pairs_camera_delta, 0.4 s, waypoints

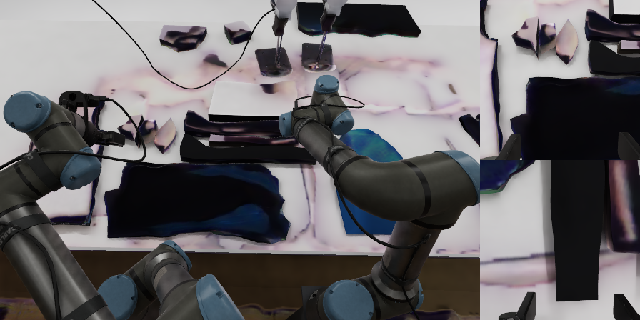R 282 -67 1197, 0 55 83, 8 -83 55, 73. L -381 -47 842, 3 12 99, 100 1 -4, 88. Camera 1083, 0 -55 -83

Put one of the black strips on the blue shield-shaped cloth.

R: position x=-3 y=+3 z=+22 rotation rx=-0.2 ry=-0.2 rz=-0.2 grip=-1
